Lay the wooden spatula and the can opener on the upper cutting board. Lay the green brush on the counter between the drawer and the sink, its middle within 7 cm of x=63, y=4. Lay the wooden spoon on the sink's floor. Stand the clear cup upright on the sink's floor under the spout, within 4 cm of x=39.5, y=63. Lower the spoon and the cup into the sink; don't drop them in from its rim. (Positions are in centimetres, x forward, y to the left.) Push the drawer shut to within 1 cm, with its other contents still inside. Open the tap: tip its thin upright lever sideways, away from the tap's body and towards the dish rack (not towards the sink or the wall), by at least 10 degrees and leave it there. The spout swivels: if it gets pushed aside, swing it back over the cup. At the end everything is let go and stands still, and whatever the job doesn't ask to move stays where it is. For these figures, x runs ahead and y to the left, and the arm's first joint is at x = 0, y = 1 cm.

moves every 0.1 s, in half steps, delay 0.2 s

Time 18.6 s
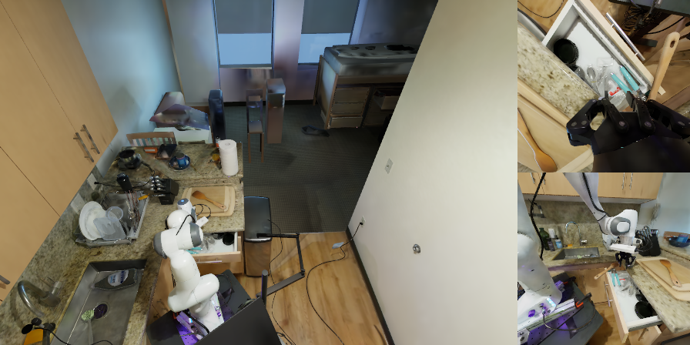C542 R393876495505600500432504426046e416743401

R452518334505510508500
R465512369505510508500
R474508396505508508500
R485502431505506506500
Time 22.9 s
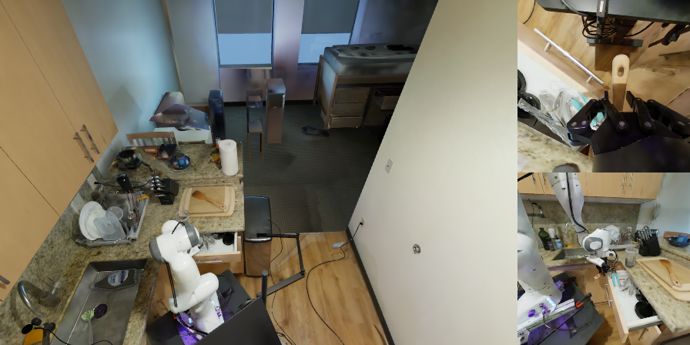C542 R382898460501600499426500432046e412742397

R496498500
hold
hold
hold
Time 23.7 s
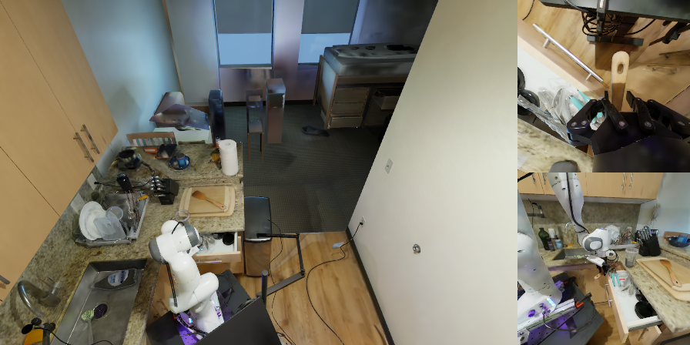C542 R381898460500600500427500431046e412742397

hold
hold
hold
hold
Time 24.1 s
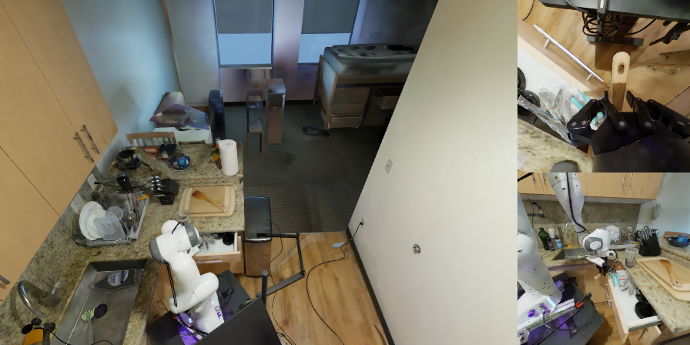C542 R381898460500600500427500432046e412742397

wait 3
R500498500500498500460
R500498500500498500460
R500498500500498500460
R500498500500500500467
R500498500500500500473
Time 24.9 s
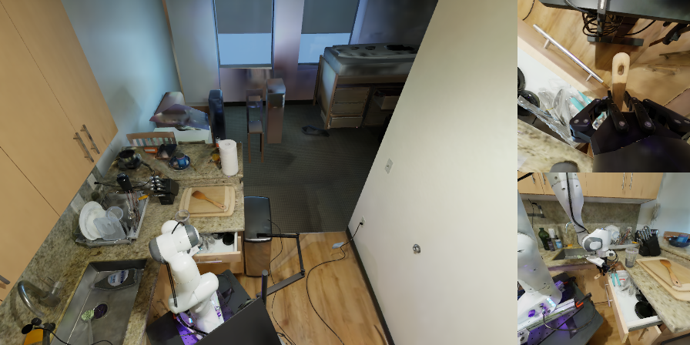C542 R381898460500600500427500431030e412742397

R500498500500500500473
R500498500500500500473
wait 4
R510492499
R518484498
R534474497
R546466496
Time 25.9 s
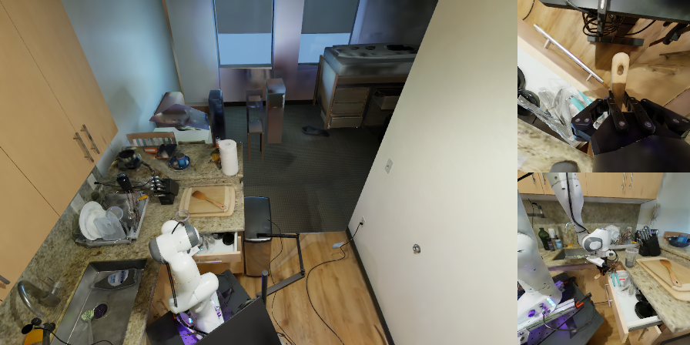C542 R382898460500600500427500431027e413742397

R546444494
R542426494
R521386488
R504354482
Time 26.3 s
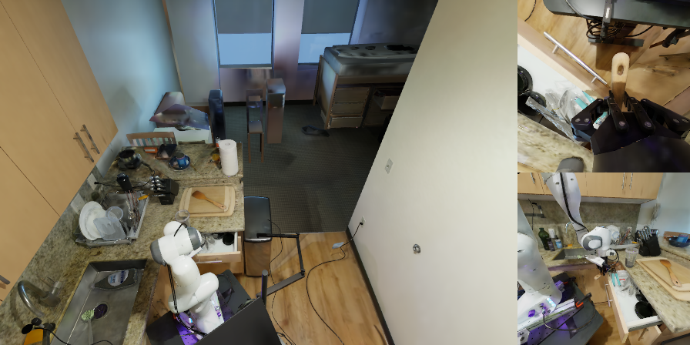C542 R386894460500600500427500432027e417741392

R461356449
R425370425
R390406398
R370440382502504496490
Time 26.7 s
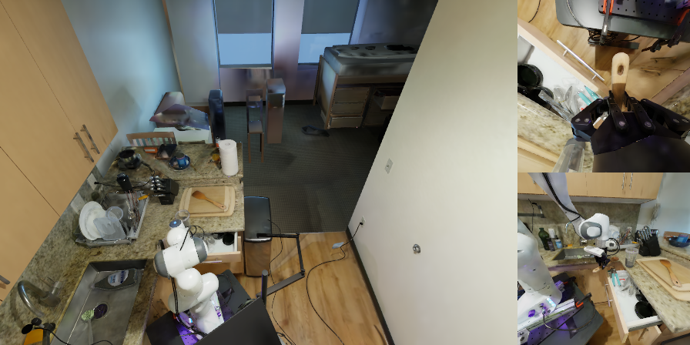C542 R384877457499600499429498430027e426739376

R366462376502506496490
R366474378500506496490
R381478393500506496490
R391480408498506496490
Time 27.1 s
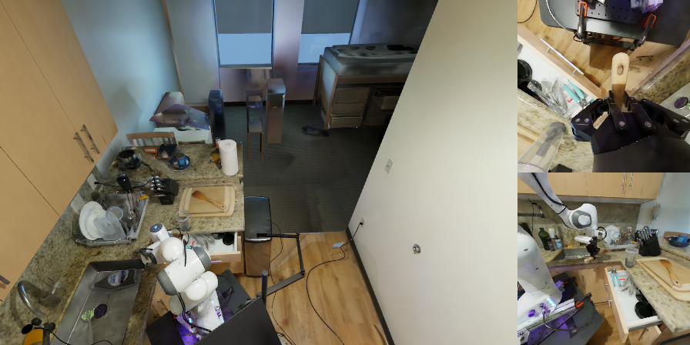C542 R364866441499600501430500429027e432740364

R413480434498508496490
R431482452498508496490
R455490474496508496490
R473496487496508496490
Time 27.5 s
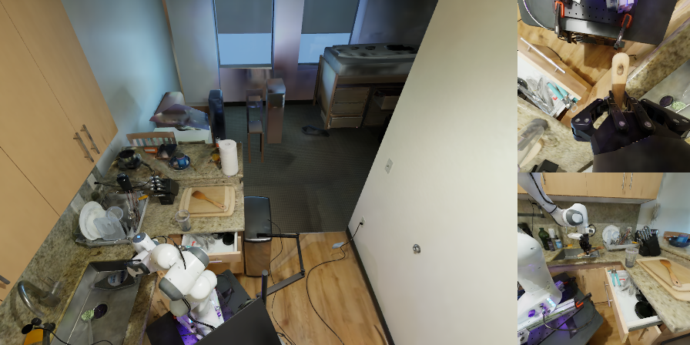C542 R349864427499600502430501429027e432740362

R482500496496506496490
R486502497496506496490
R486502497496506496490
R486502497496506496490
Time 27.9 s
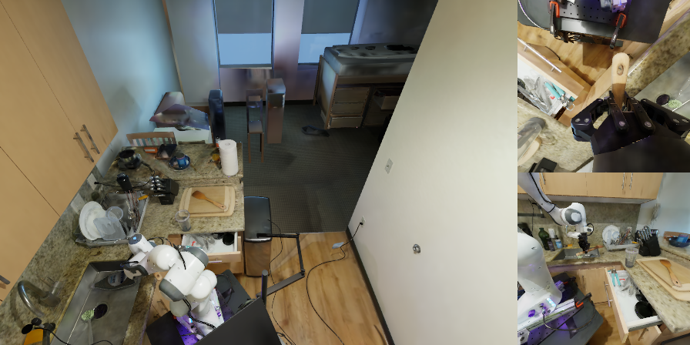C542 R347862425499600502429500429027e432740361

R488502499496506496490
R490502499
R494502501
hold
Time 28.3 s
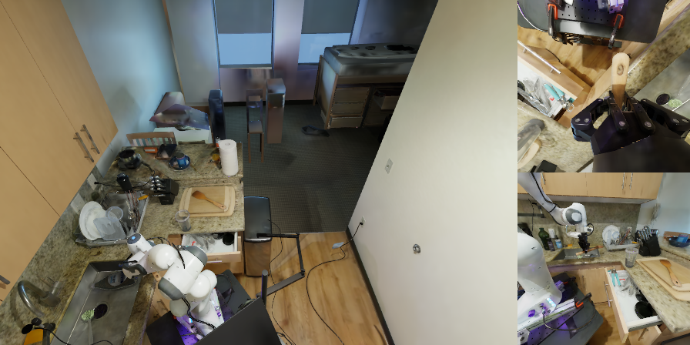C542 R345863424499600501428500431027e431740362

R502500504
R504498504
R506498503
R504498502
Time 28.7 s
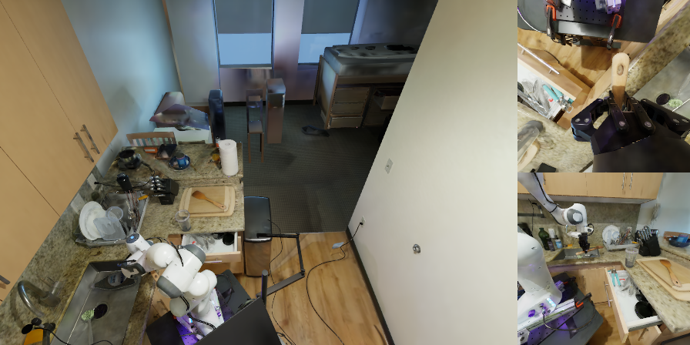C542 R344863424500600500427500431027e429739364

R504498502
R504498500
R504498500
R504498500
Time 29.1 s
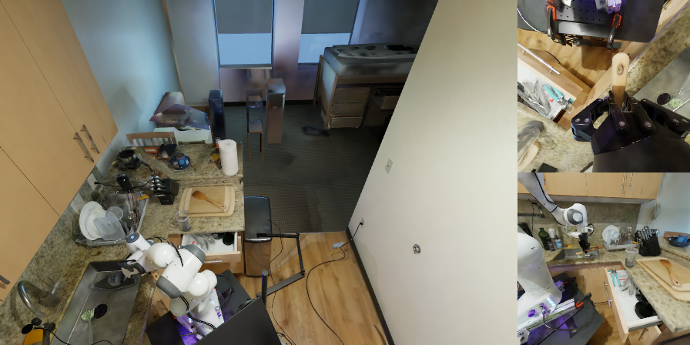C542 R344863424500600500427500432027e429739364

R504498500
R480500478
R458502458
R420508421502502500490
R387512394502504502490
R362518375502506502490
R347522368500506504490
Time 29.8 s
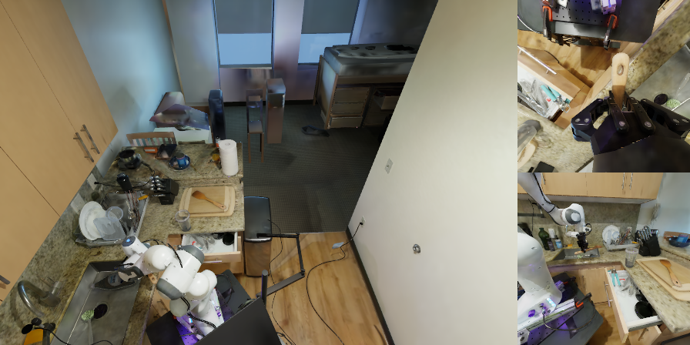C542 R338863416501600502427502432027e427739363

R341528370498506504490
R339530373496506504490
R340536377498506502490
R338542377498508502490
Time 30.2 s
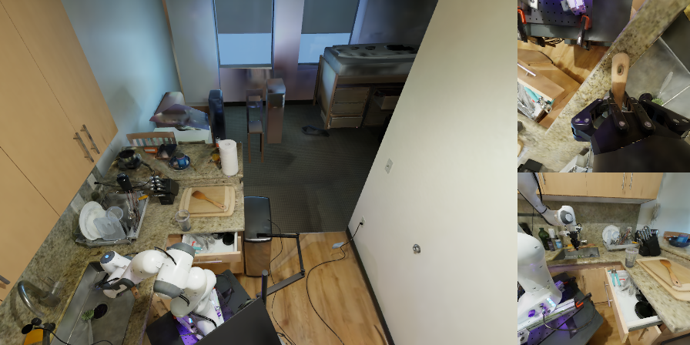C542 R321863398500600503426502433027e420739366

R342568380496508502490
R346592382496506502490
R370634400494506501490
R388670416494504501490
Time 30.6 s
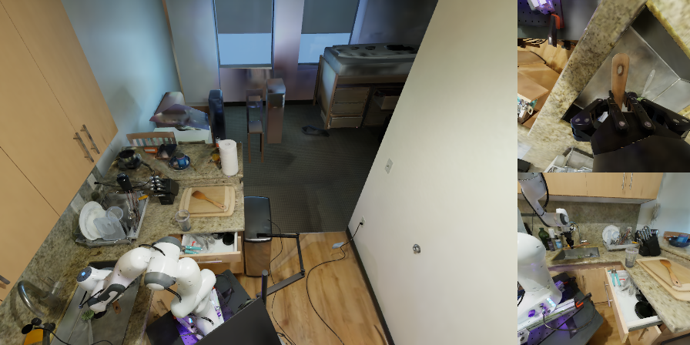C542 R302867381499600506424503435027e405741374

R416698440492504501490
R438716460494502499490
R455710470
R464696475
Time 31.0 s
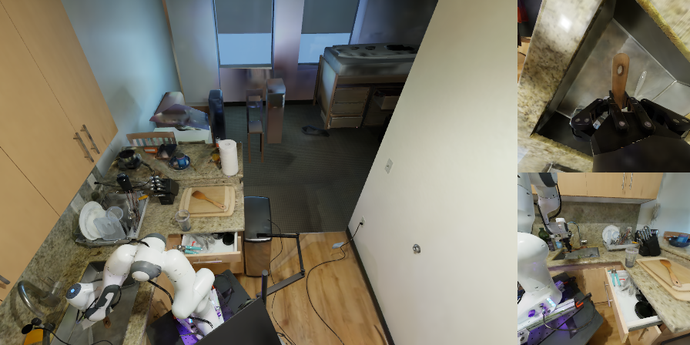C542 R288885370498600505423502437027e384750385

R470662477
R474632480
R478602484
R483582486
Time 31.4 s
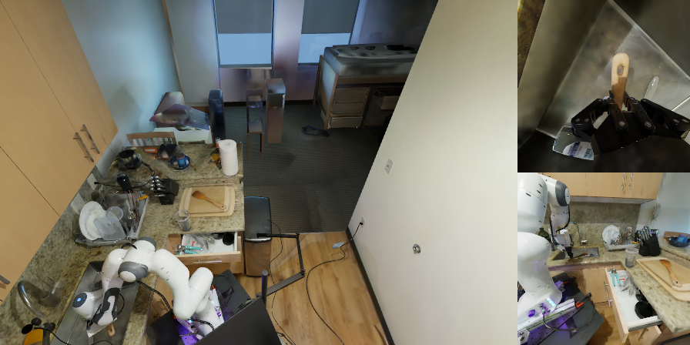C542 R285910368500600502422501437027e367764390

R487572487
R491570489
R493558491
R495546490
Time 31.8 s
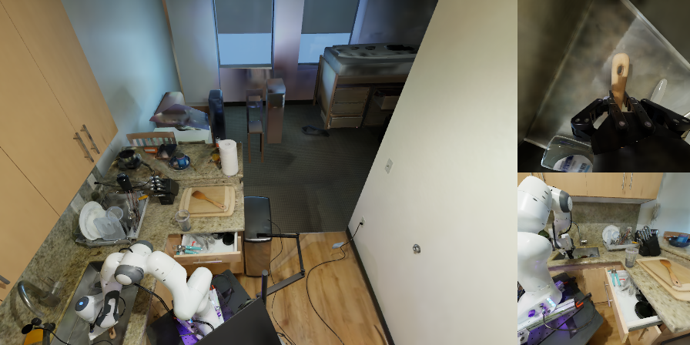C542 R284919367500600502422501438027e361771390

R497536490
R497530490
R499528490
R501528490
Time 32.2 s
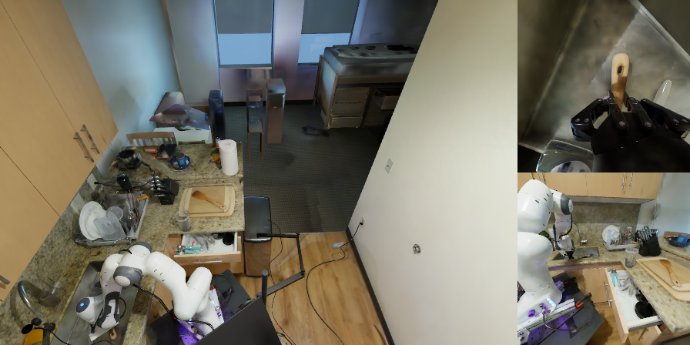C542 R283922367500600502422501438027e359773390

R501524490502498502515
R501518492500500502515
R498508496500500502515
R498500502500500502508
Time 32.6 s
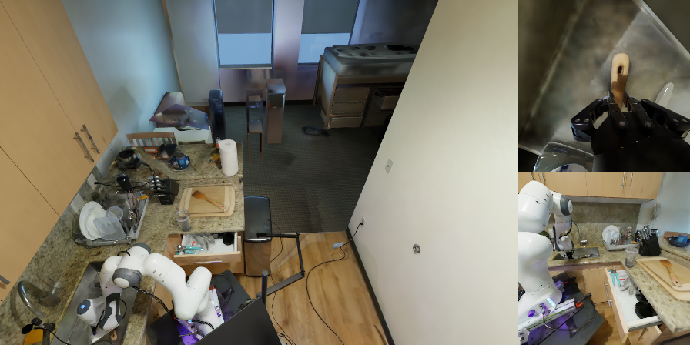C542 R283925366499600503422501437030e358774389

R500496504
R500496504
R502496502
R502496500
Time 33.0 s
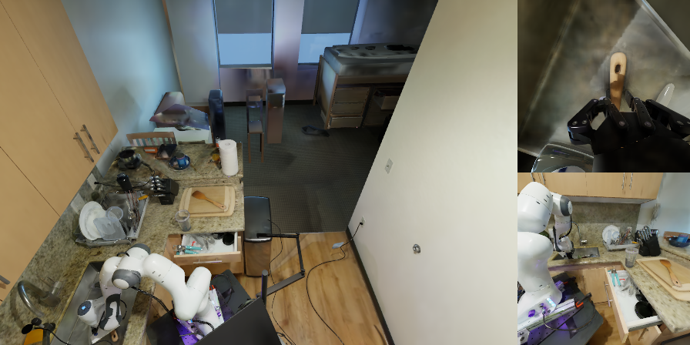C542 R283926366498600503422500437042e358775388

R504496500
R504496500
R504496500
R504496500
R504496500
R504496500
R504496500
R504468500
R504438498
R474408500496504498500
R446388505492510497500
R407408511487514493495
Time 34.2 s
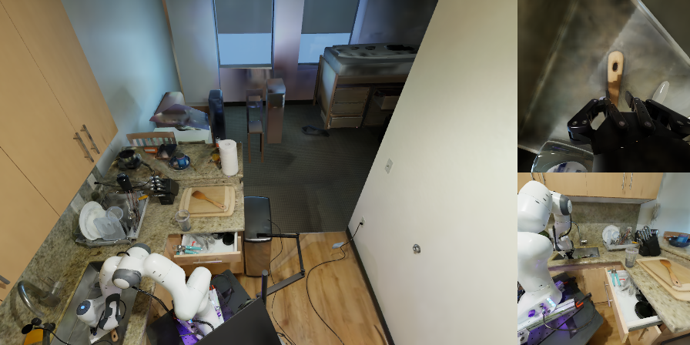C542 R281922366496600503422499437042e359773388

R371436516483516494495
R365472513481516494495
R366500505479514494500
R389520496479510494500
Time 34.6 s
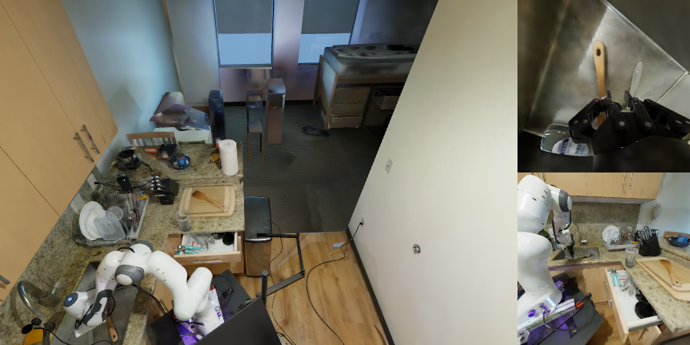C542 R268907368496600501417497444037e362770390

R411526492481506494500
R441526490485502493500
R465522489487500493500
R481518488489498493500
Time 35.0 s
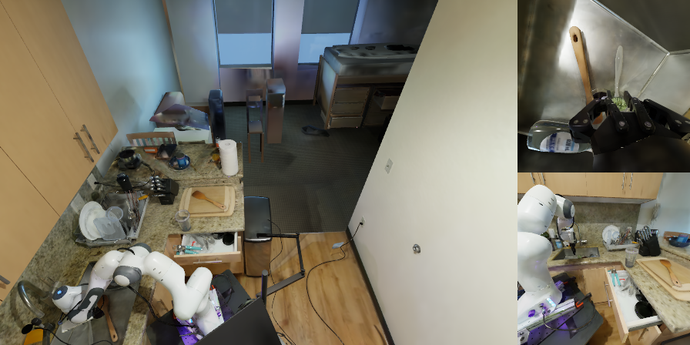C542 R253905370495600496413494450036e357778392

R491514487491496493500
R493512487491496495500
R495512488491496495500
R495512490493496495500
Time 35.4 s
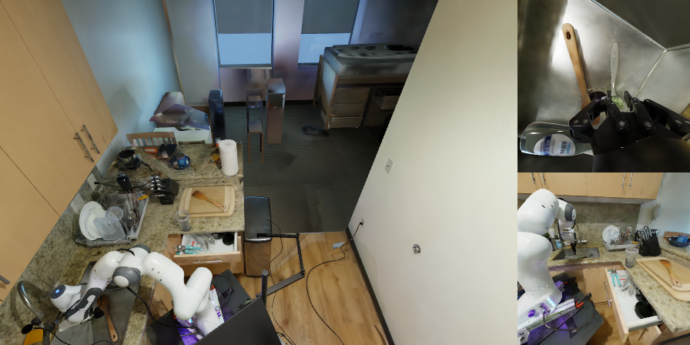C542 R250906370496600494413493451036e355782392

R498510496
R498506498
hold
hold
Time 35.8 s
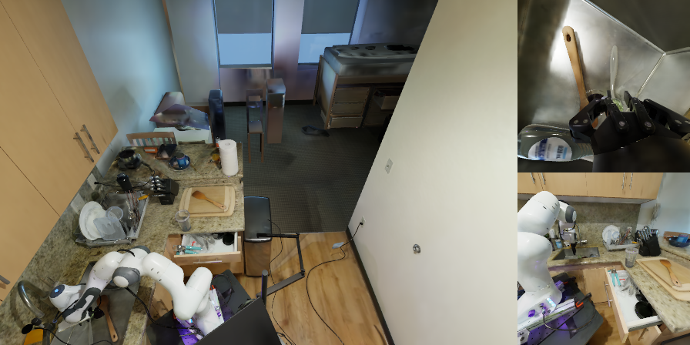C542 R250908369498600491414494450036e354784392

R502496500
R502496500
R502496502
R502498502
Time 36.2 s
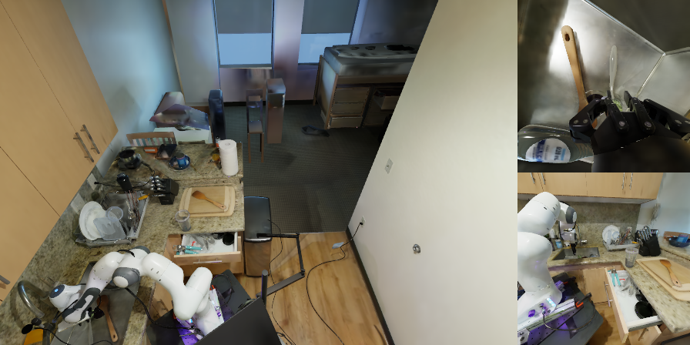C542 R249908368498600490414494450036e353785393

R502498502
R502498502
R502498502
R502498502
R504528502502504500500
R506558501502508500500
R506578501502508500500
R502592498500508502500
R493588493500508504500
R487580493501506506500
R481556494503506506500
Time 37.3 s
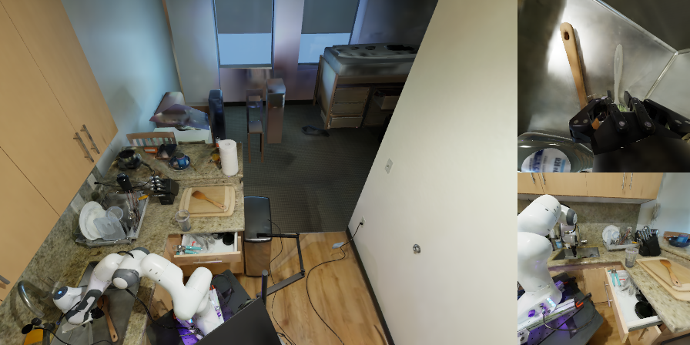C542 R252917369501599490413496451036e351788392

R480534496503504506500
R480518498503504506500
R480510500503504506500
R482508502505504506500
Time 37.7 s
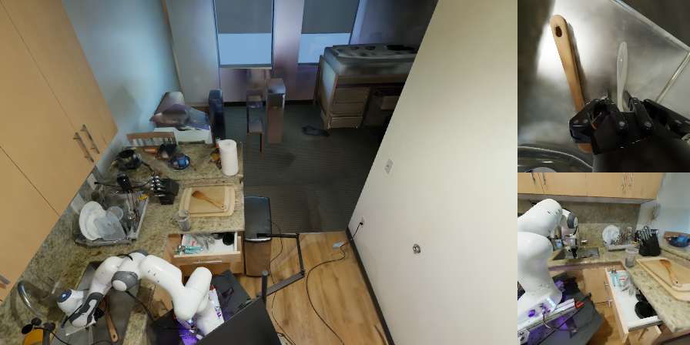C542 R253924368501599489413495452036e349793392

R486510501505504506500
R488512501503504506500
R492510501
R496508502
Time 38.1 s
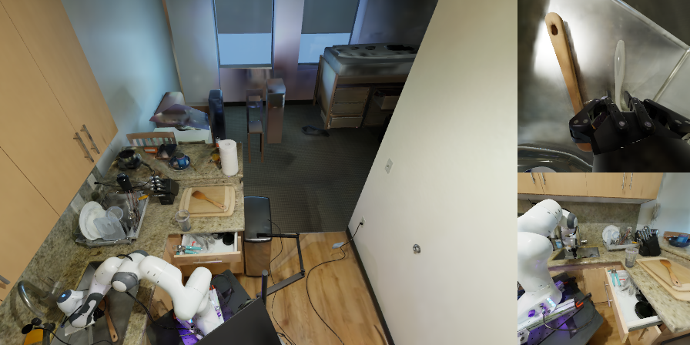C542 R251924368499599490412494453036e349793392

R498502504
hold
hold
hold
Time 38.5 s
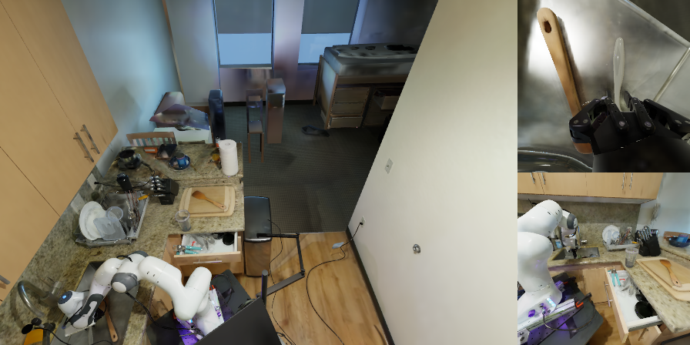C542 R250926368497600490412493454036e349794391

hold
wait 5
R502498500500500498465
R502498500500500498465
R502498500500500498468
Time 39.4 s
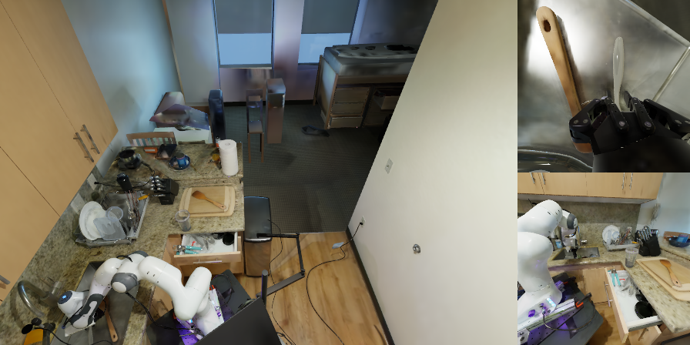C542 R250925368497600491412493454034e349794391

R502498500500500498478
R502498500500500498488
R502498500500500498494
R502498500500500498495
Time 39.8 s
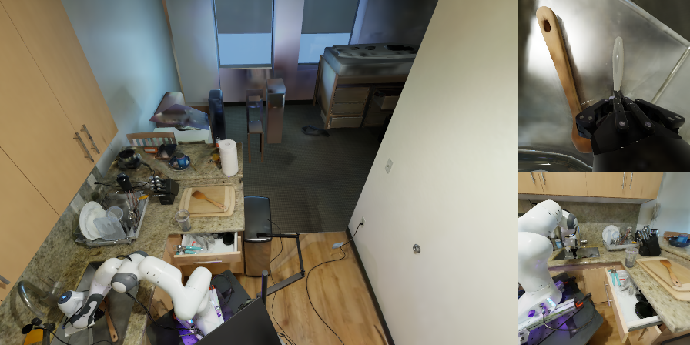C542 R250925368497600491412493454006e349794391

R502498500500500498495
hold
hold
hold
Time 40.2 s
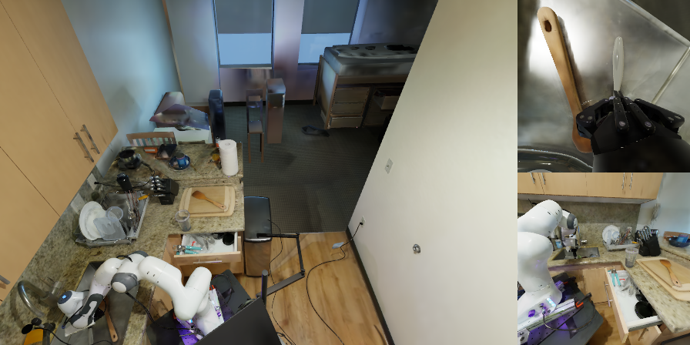C542 R250925368498600491412494454006e349794391

hold
R500474502
R502450504
R507424511
R512406519500504500495
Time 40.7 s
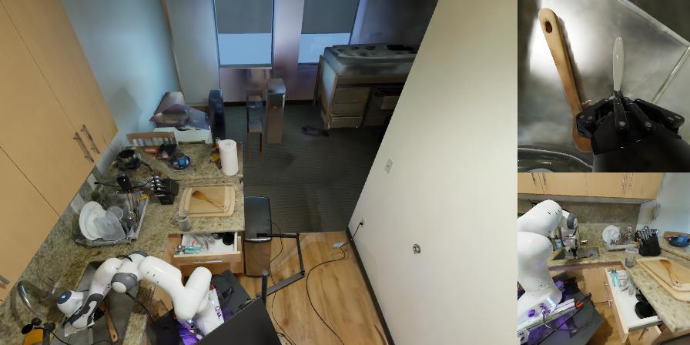C542 R250924368498600491412494453006e349794391

R525398532500508500495
R540396540498510498495
R558382559498518498495
R569368574498522498495
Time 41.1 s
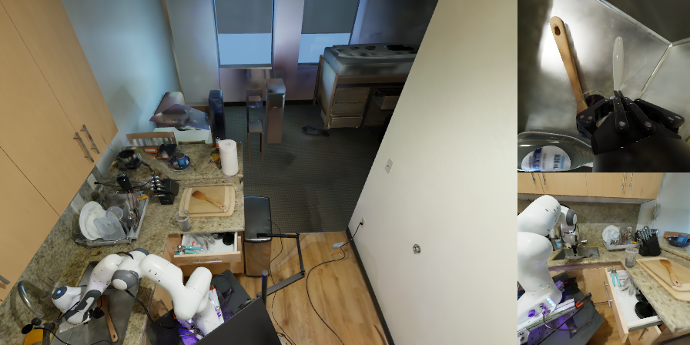C542 R248912371497600492411493455006e352787392

R578358585500526498495
R585350590500528498495
R582364579500526498495
R577380567500524498495
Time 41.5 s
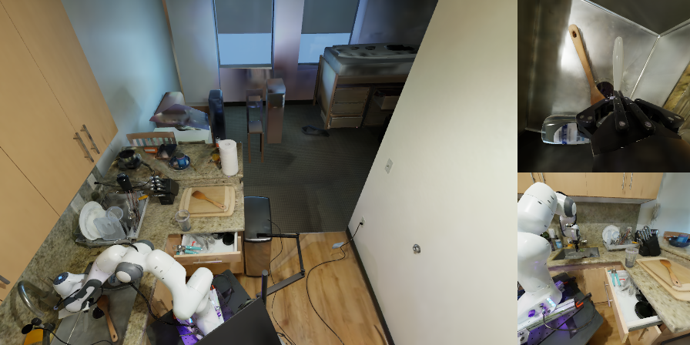C542 R252894382496600491407493464006e361774395

R565410548500518498495
R553436533498514500495
R540466514498510500495
R530486503498506500495
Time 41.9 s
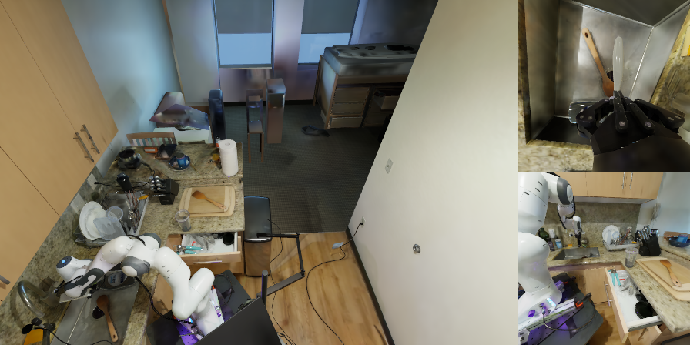C542 R260876393496600492404494474006e371762395

R522498498
R518502496
R514500497
R512498499
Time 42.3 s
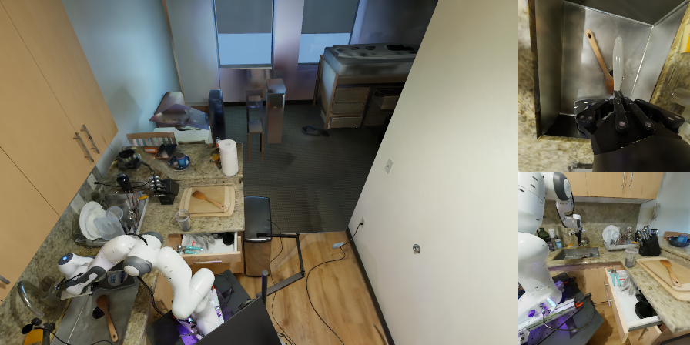C542 R262873395496600493403494476006e374759395

R510496499
R506496501
hold
hold
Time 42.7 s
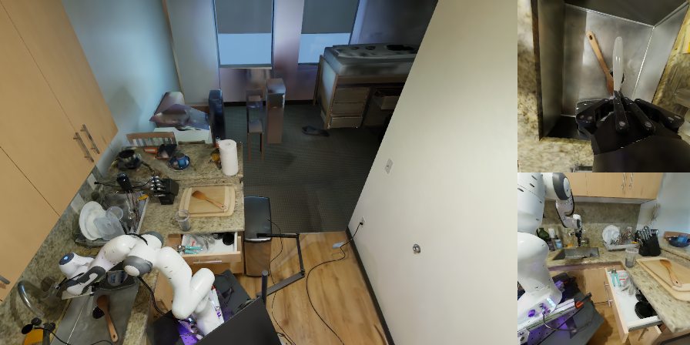C542 R264873395497600492403495478006e375758395

R496502498
R496502498
R496502498
hold
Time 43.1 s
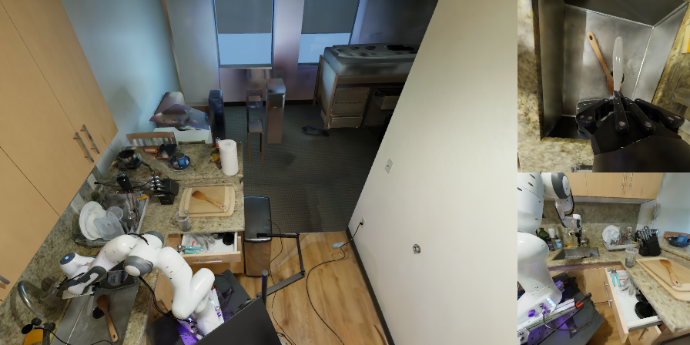C542 R264873395496600492403494478006e376757394

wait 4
R516502525
R535502549
R569502588
R598498619
R618496638
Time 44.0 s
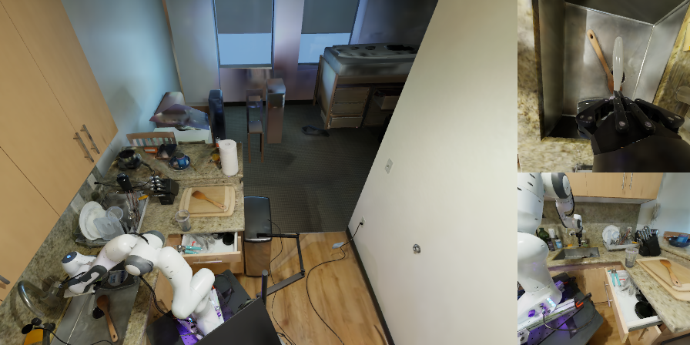C542 R266873398495600491403494479006e377756395

R628492645
R628492645
R622492643
R612492644
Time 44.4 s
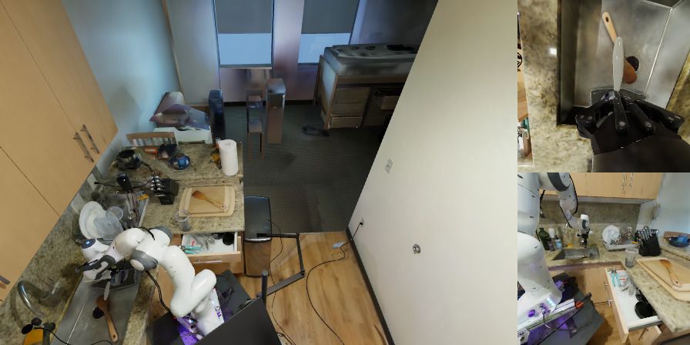C542 R280874419495599491402494479006e385752398

R604494647
R593494652
R583496655
R573496660
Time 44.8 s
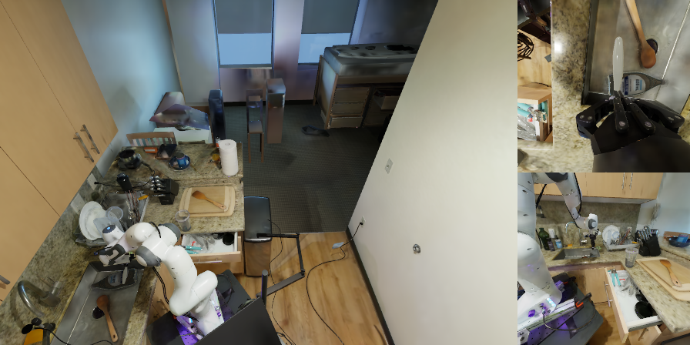C542 R297874442495600491402494479006e393749401

R562496663
R552498668
R544504671496496498495
R533526656494496497495
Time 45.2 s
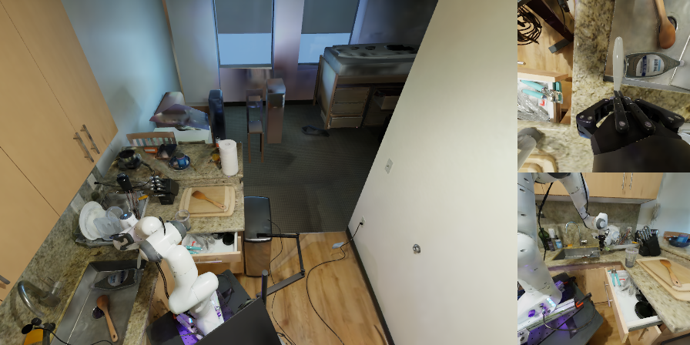C542 R310873466494600494402493480006e396750406

R521546641494496497495
R506564602496494496495
R492574569496494496495
R488570539498494496495
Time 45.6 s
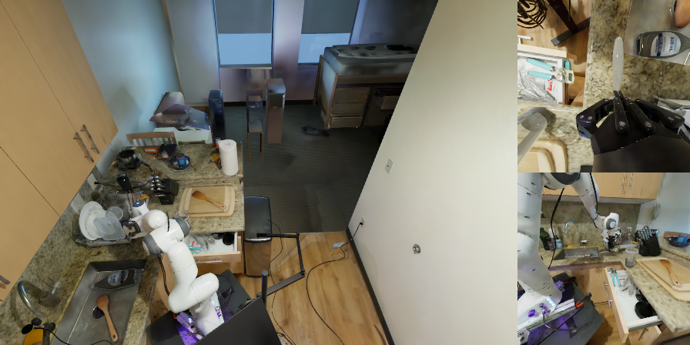C542 R318875488494600493402492480006e396755415

R487560527500494496495
R488538523502494496495
R490522521502494496495
R492510521504494498495
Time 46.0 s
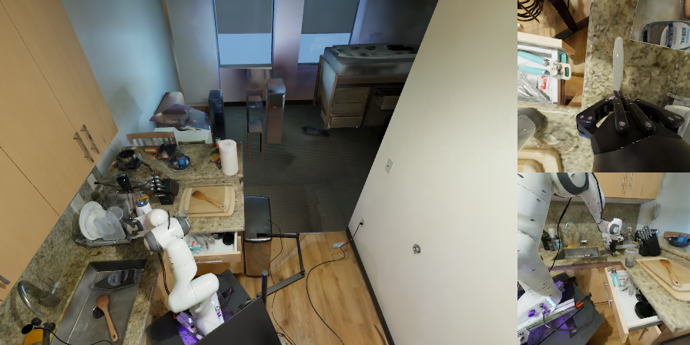C542 R317884492494599490402492480006e393761422

R494506519504494498495
R496506516504494496495
R496508516504496496495
R495506515502496496531
